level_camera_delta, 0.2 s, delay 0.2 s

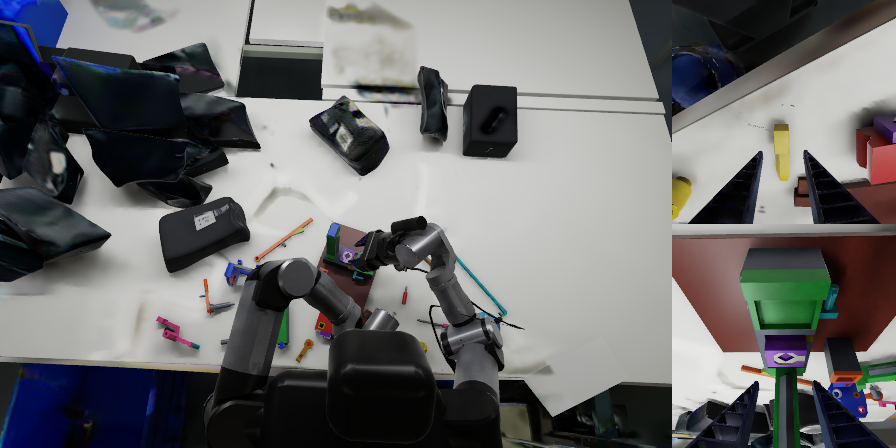R 75 1188 387, -47 87 17, -33 1 -94, 51. L 103 1249 119, -2 100 -3, -88 0 47, 41. Camera 1298, 2 93 38, 100 -2 0

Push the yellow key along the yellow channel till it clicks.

R500500500500500500499 L504500498504500499499
